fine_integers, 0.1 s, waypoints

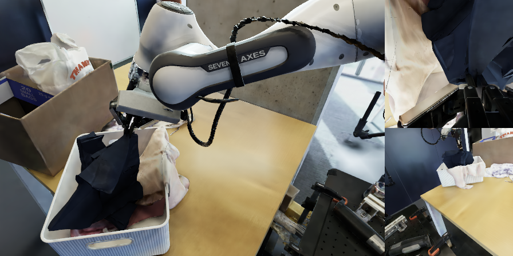R 816 261 276, 36 22 -91, 57 72 40, 9. Camera 362 540 689, 49 -60 -63, -77 -63 0
81593,26088,27595,9788,26595,4912,904

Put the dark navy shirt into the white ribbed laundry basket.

82134,23338,27115,9581,26704,5029,0
